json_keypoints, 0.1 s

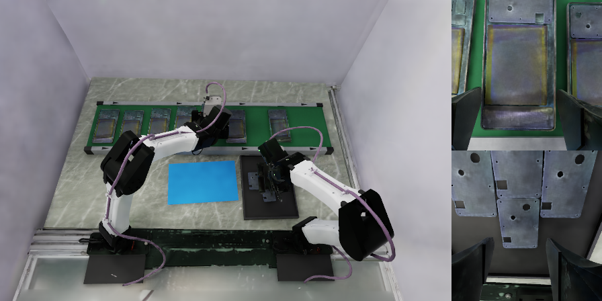R 181 -210 46, 26 1 -96, 5 -100 0, 60. L 419 11 83, 81 1 -59, -1 -100 -2, 80. Camera -181 -15 962, 49 -3 -87, -1 -100 3
{"right": {"points": [149.8, -211.7, 161.7, 179.2, -170.4, 45.9, 183.3, -250.1, 46.0]}, "left": {"points": [322.3, 10.2, 154.0, 418.8, -39.0, 82.0, 419.4, 61.1, 84.1]}}

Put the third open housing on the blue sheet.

{"right": {"points": [149.8, -211.7, 161.7, 179.2, -170.1, 45.8, 183.3, -250.4, 46.0]}, "left": {"points": [322.8, 10.0, 143.6, 418.9, -30.9, 71.8, 419.7, 50.9, 72.8]}}
